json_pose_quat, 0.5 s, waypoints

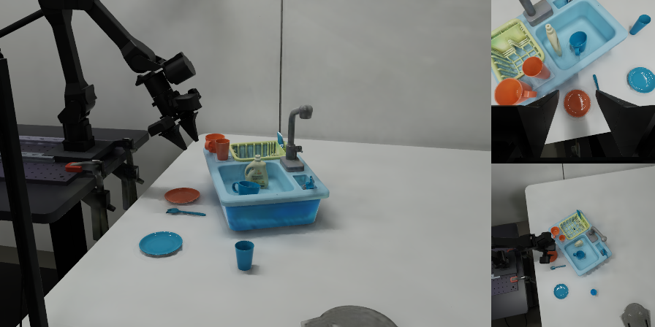R 309 23 173, 49 -5 -87, -21 -98 -6, 58. Camera 695 -1136 590, -18 91 -37, 98 20 0
{"arm": {"position": [0.309, 0.023, 0.173], "rotation": [0.005, -0.961, 0.110, -0.252], "gripper": 0.058}}

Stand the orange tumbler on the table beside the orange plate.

{"arm": {"position": [0.377, 0.099, 0.179], "rotation": [-0.034, -0.958, 0.165, -0.234]}}
